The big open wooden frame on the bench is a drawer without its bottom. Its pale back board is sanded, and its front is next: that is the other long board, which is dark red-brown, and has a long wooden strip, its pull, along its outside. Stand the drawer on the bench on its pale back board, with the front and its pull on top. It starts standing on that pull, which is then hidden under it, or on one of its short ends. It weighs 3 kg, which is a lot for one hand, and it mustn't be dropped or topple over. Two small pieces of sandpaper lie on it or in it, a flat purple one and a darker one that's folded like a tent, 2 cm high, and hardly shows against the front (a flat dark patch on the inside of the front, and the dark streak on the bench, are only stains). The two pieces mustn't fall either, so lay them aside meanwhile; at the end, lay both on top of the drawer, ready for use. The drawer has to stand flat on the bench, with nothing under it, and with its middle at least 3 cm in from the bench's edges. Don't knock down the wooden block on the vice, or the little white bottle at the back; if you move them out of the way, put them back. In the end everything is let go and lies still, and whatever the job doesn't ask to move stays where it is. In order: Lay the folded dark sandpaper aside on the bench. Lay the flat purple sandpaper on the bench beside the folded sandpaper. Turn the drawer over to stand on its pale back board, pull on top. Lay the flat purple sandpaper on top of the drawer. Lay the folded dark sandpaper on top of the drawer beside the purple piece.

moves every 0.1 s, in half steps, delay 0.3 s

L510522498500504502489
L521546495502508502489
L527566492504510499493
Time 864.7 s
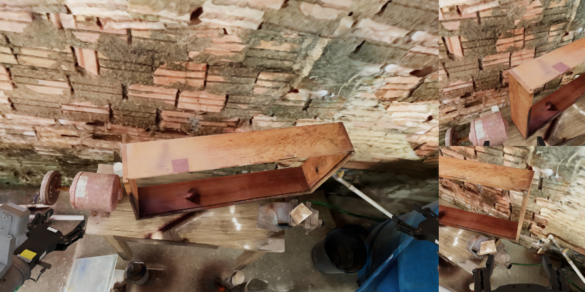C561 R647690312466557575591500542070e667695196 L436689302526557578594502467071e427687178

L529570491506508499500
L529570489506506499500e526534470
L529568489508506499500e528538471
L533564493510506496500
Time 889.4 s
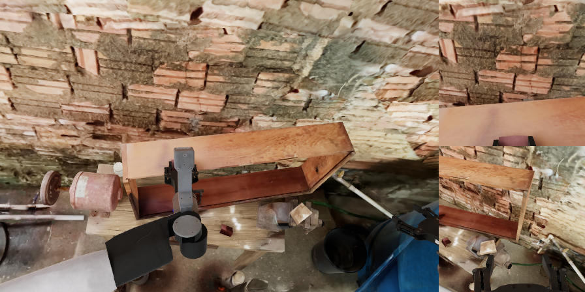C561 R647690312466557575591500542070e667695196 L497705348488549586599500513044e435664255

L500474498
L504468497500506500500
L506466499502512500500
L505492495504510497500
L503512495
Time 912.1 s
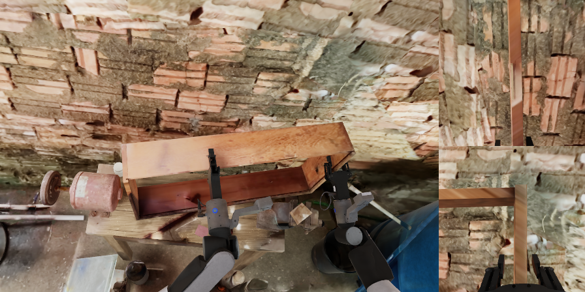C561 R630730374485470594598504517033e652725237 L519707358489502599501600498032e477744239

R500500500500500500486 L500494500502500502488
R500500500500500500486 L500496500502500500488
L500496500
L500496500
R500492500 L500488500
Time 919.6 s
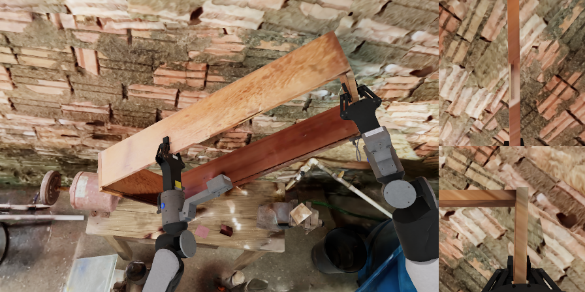C561 R591632370465475590579441515014e657695260 L489682354487497599561579511013e478745239

R504492499
R502492500
R502494500
R502494500
R502496500
R502496500
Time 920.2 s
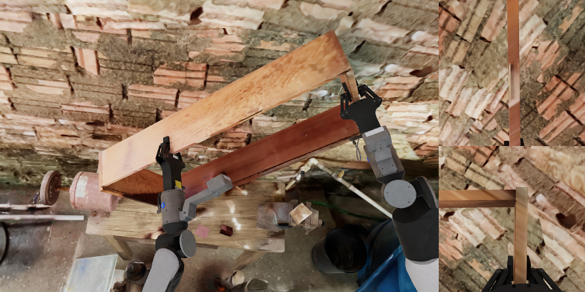C561 R591631370465475590580441515014e657694260 L489682354487497599561579510012e478745239

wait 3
R496490499502500498490 L496502501500500498490
R489484498501500494490 L494502499501500496490
R481474497501502492490 L490502500501500492490
R473470498500502490490 L486504498500500490490
R467464497502500489490 L486504498502498488490
R465462495504500487490 L486504498502498488490
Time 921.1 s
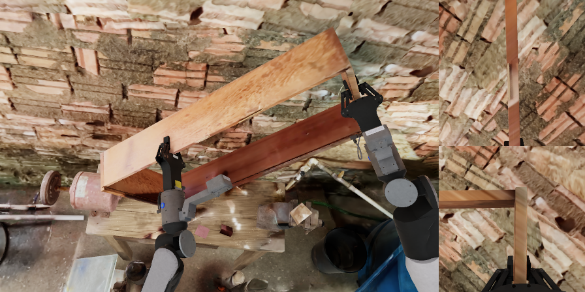C561 R589629370464475590578440514014e656693261 L489682354488497599562577510012e479745238

R465462493504500487490 L486508498502500488490e502504489
R463464494502500488490 L486512498502500488490e500504488
R461466496502500488490 L486512498502498488490
R461464496502500486490 L488512498502498488490
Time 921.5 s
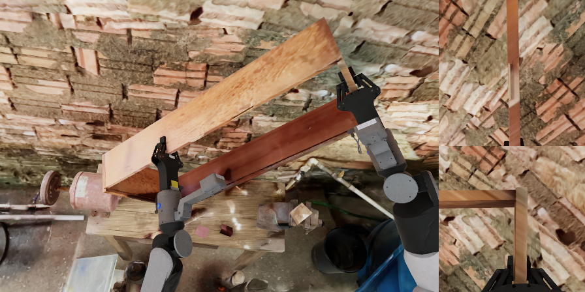C561 R583621369462476589573433513014e653688266 L487682354487496599569572512012e481746237

R461466494504502485490 L490516500502500486490
R460468492504502487490 L492520501502502486490e500504486
R459472494502502488490 L492522501502500486490e494504485
R459474496502502486490 L494524501500500488490
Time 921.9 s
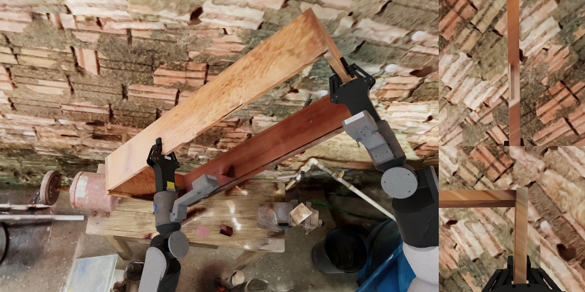C561 R574615368459478589567427513014e649682271 L484683354486495599574565514012e483747235

R459474494504500485490 L496526501500502488490
R458474492504500485490 L496528503500502486490
R456478493504502487490 L498530502500502486490e501504484
R456480493504502487490 L498532502500502486490e493504483
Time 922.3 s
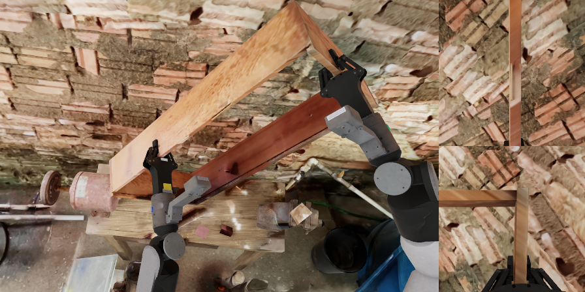C561 R565609366457481588559420511014e644675275 L482686354485494599581556516013e484748232

R457484495504502485490 L498534502500500488490
R459486494504502485490 L503534504500502488490
R456486493504502485490 L505536503500502486490e501504482
R456488493504502487490 L505538503500502486490e493504481
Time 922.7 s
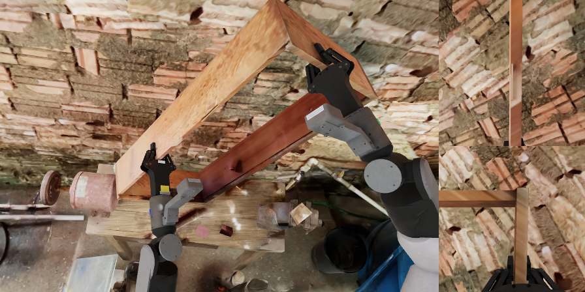C561 R557605365456483588552415510014e640669277 L481690354484493598586549517013e485749229

R458492492504502487490 L505538503500504490490
R456494493504500485490 L507542505500504488490
R456496493504500485490 L509544505500504486490
R456496493504502487490 L511542504500504486490e491502481
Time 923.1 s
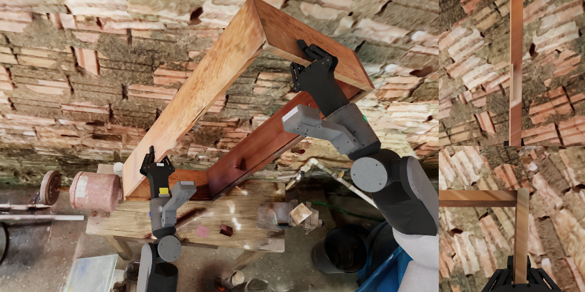C561 R547603364454486588543410508014e635663279 L480695354482493598590540519013e487750226

R454500493504502487490 L511544504500502486490e481502483
R456502493504502487490 L513544504500504488490
R456504493504502485490 L517548505500506486490
R456506493504502485490 L517548505500504486490
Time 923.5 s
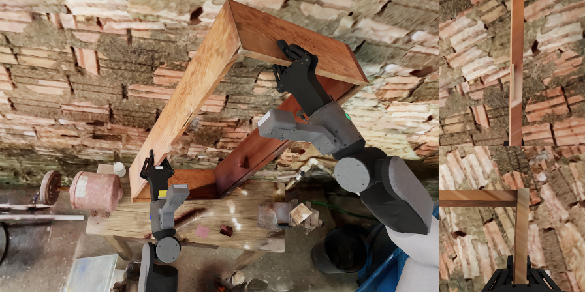C561 R538604362452489587534406507014e630658280 L479701354481492598593530520013e488750222

R456508491506502487490 L517548503500504486490e487502484
R454512491506502487490 L517550503500504486490e475500484
R456514493504502487490 L519552505500506490490
R456516493504502485490 L523552506500506488490
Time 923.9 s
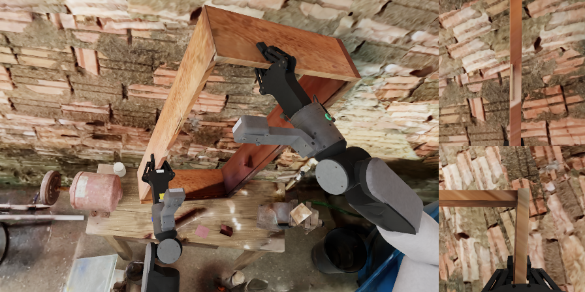C561 R529605361451492587525403505015e625654281 L479708355480492598595521521013e489751219

R456518493504502485490 L523554506500506486490
R458518492504500487490 L521550505500506486490e486500490
R473510494503500493490 L519536503498506490490e471498494
R481508497503502493490 L521530503499506496490
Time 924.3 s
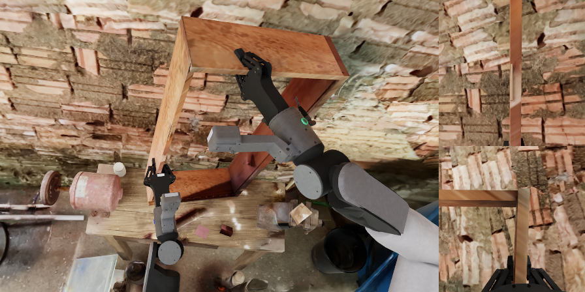C561 R520609359451495587516401503015e620651281 L480716356479492598597513521013e487751217

R481508497505502493490 L523530504501506494490
R481508497505502493490 L523532504499506492490
R486506498503502495490 L523528502499506494490e482498499
R492500499 L522518501499506496490e472498500
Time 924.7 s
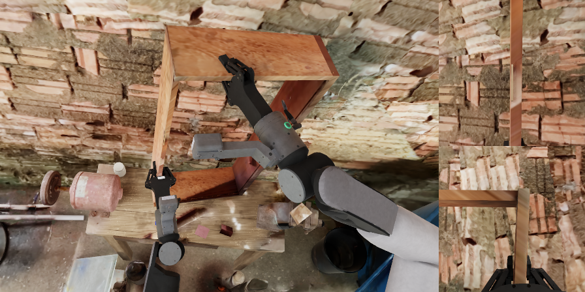C561 R514613358450497586510400502015e617650282 L480721356479492597597506522013e484751216

R496496501 L523514502498506498490
R498496500504504497490 L523514504500506498490
R494498499 L523516504499508496490
R494498499 L521518503499506496490e488498500
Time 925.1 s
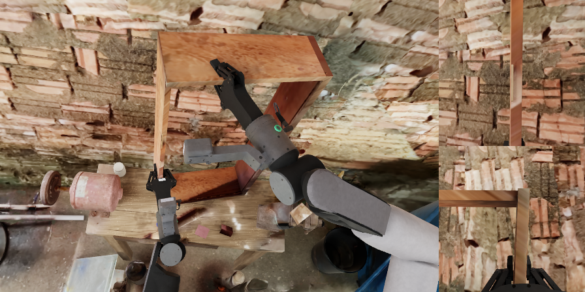C561 R511615358449498586507400502015e615649282 L480725356478492597597503522013e482750215

R494500499504502497490 L521518503499506496490e486498500
R496500501 L521516503500506498490
R500496500 L521512503500506498490
R502492500 L521508503498506498490
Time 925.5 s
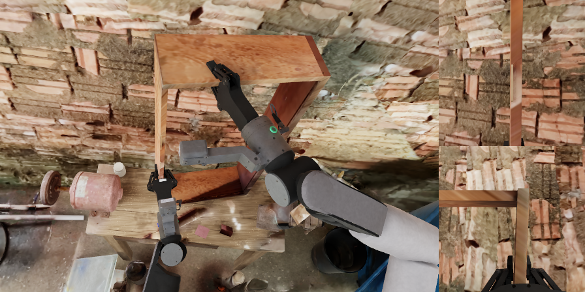C561 R509616357450499586505400501015e614649282 L481726356478492597597501522013e481750216

R502492502 L521508503498506498490
R502492502 L520508501498506498490
R502492500 L520508501500506498490
R502492500 L520508501500508498490
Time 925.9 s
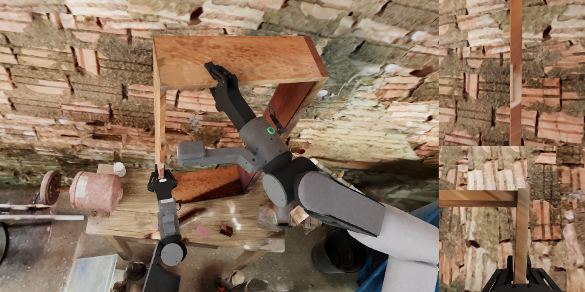C561 R508617357450499586504400501015e614649282 L481727356478492597597501522013e480750216

R502492500 L520508501500508498490
R504492501 L520508501498506500490
R504492501 L518506501498506500490
R504492501 L518506501498506498490
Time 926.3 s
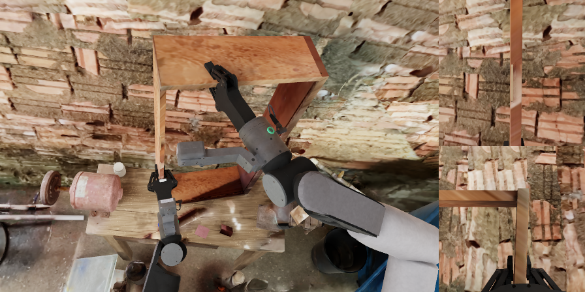C561 R508617357450499586504400501015e614649282 L481727356478492597598500522013e480750216

R504492501 L518506501500506498490
R504492501 L518506501500506498490
R504492501 L518506501500506500490
R504492501 L518506501500506500490
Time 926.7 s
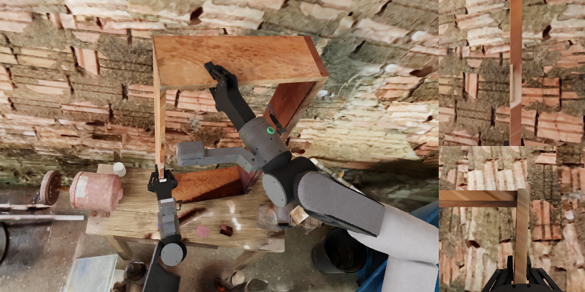C561 R508617357450499586504400501015e613649282 L481727356478493597598500522013e480750216

R494500501504502497490 L522518501499506496490
R488508502503502493490 L527528502499506492490
R488508504503502493490 L526526500497506492490
R494506503 L524524500497506496490
R498506500 L520524501500506498490e488498498
R498508500 L522524501500506498490e486498498
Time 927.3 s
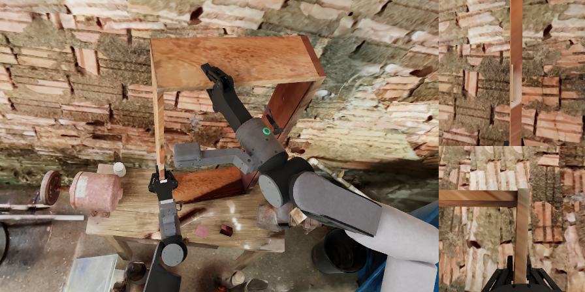C561 R506619358450500586501400501015e612648282 L482730356478493597598498522013e481750215

R501506504 L523520502498506498490
R503504504 L521518503498506498490
R502504502 L520518501498508498490
R502506502 L520520501498508498490
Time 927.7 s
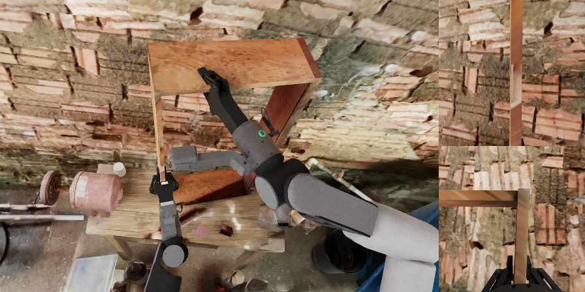C561 R505621357449501586500400501015e612649282 L482732356477493597597497522013e480750215

R502504502 L520518501498506500490
L520514501498506500490
R504496501 L520510501498506500490e492498499
R505496503 L520510501500506500490e492498499
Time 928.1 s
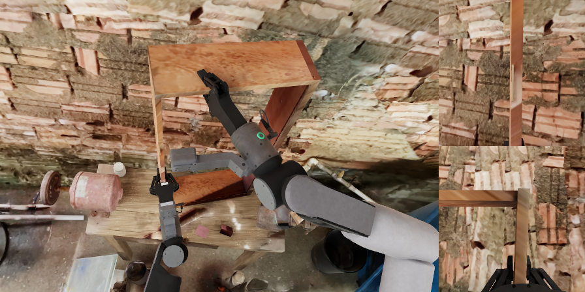C561 R505623357449501586500400501015e612650283 L482734356478494597597497522013e479750215

R505496503 L521510503500508500490
R505494503 L521510503498508498490
R505494503 L520508501498506498490
R505494503 L518508501498506498490
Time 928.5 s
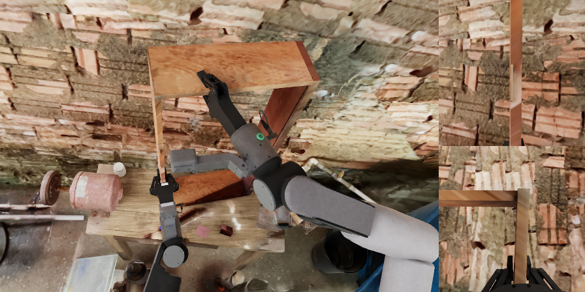C561 R505623357449501586500400501015e612650283 L482734356478493597597497522013e478750215

R505494503 L518508501498506500490
R505494503 L518508501498506500490
R505494503 L518508501498506498490
R505494503 L518508501498506498490
R505494503 L518508501498506500490
R503494504 L518508501498506500490
R503494504502502500540 L518508501498506500540
R505494503502502500540 L518508501498506500540
R507500505500504500540 L516518499496504499540
R508518511496504499527 L506524499496502499530
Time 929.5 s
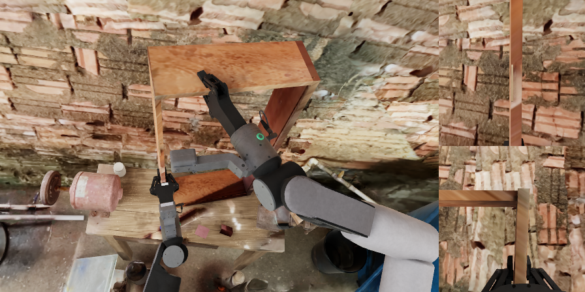C561 R505623357449500586500400500019e612650283 L483734356478493597598497522017e478750215

R504526512494502499515 L504520499496502501517
R502524510496502499506 L500512500498500500507
R503516506 L500506500
R500508502
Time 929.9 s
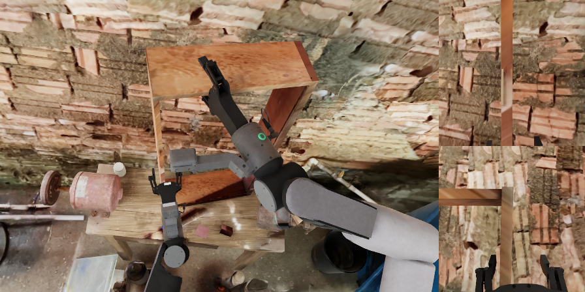C561 R505619356450497586501400497066e612649282 L485734357480493598598496520066e478750215

R500504502
hold
hold
hold
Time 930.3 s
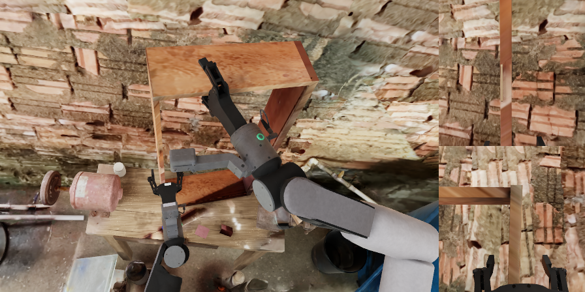C561 R505621357450498587501400499069e612650283 L485735357480493598598497519070e479750215

R519500477 L506500471
R537500452 L513500441
R542494443 L517502430
R530492457 L510500450
R525494466 L508500460
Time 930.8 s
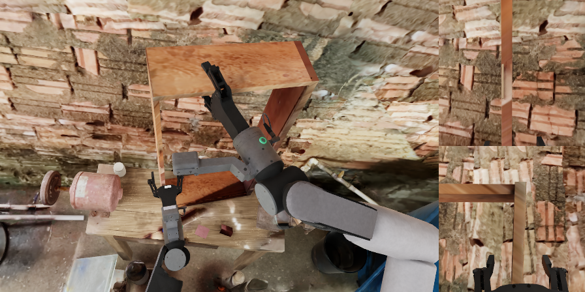C561 R508623355451499587501400500069e615650282 L486735353480493598598496520070e478750212

R523496466 L508498462
R521492468 L509500464
R516494473 L506498471
R515494477 L504498477
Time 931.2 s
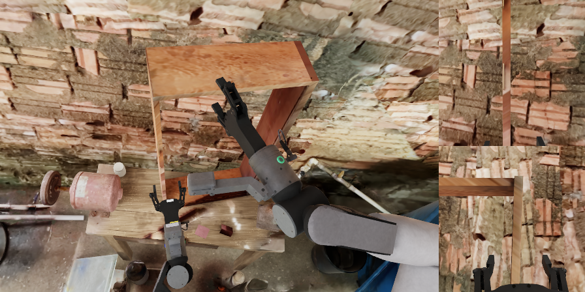C561 R514623346451499587501400499069e622650280 L488735343480493598598496520070e478749203

R511496482 L505498481
R508494485 L504498485
R506494487 L502498488
R506494489 L502498489
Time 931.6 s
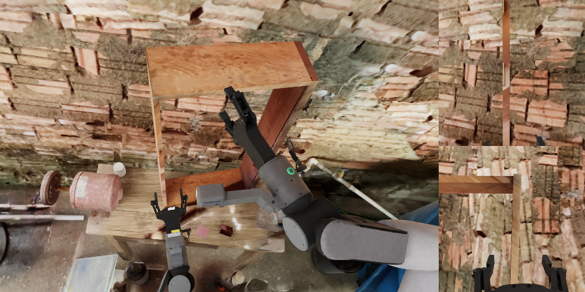C561 R518622342451499587501400499069e626649278 L489735337480494598598496520070e477748197

R506496489 L502498489
R506496489 L502496489
R506496489 L500496490
R505496491 L501498494
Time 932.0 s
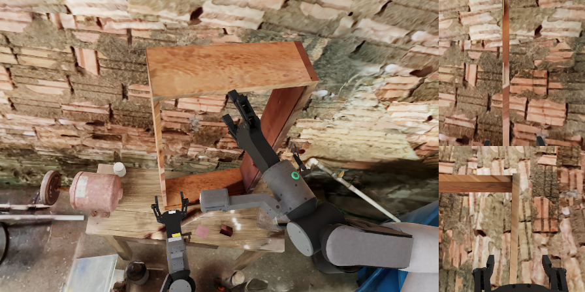C561 R519622340451499587501400499069e627649278 L490735335480494598598496520070e477748195

R501496494
R499496496
R500496498
R500496498
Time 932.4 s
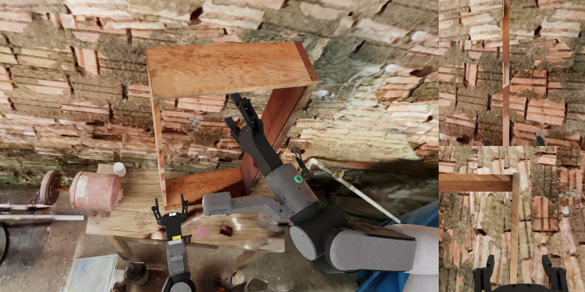C561 R520622339451499587501400499069e629649277 L490735333480494598598496520070e477747194

R500496498
hold
hold
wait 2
R498502498498498500500e500502500
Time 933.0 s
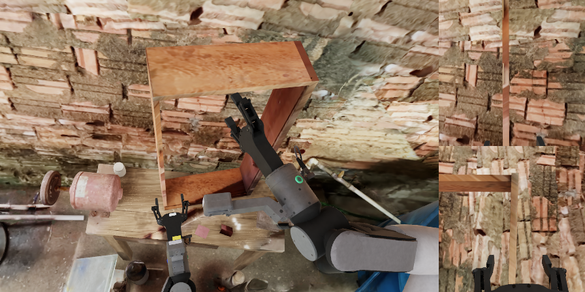C561 R520622338450499587501400499069e629649277 L490735333480493598598496520070e477747194

R493506497498494500500e503512506
R489512498499490504500e504528512
R488522498499488506500e505544517
R485526496497484507500e507558519
R487528494498480511500e509570519
R493530495498480514500e513582516
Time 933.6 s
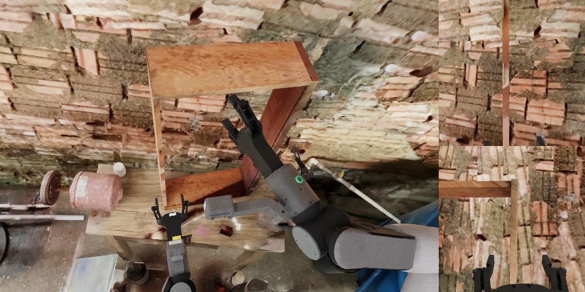C561 R518623337445498583503400499069e630655279 L490735333480493598598496520070e477747194

R499532496496480515500e512594512
R507530495497480517500e513602506
R520530497499482520500e518608497
R533532501501484522500e520612487
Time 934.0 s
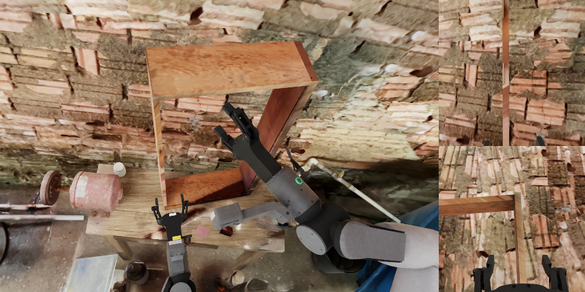C561 R516626335435493575510401500069e631667281 L490735333480493598598496520070e477747194

R543534503501488522500e520614475
R554536506501492522500e521612464
R561538502503494520500e521610454
R569542503503496518500e523604442
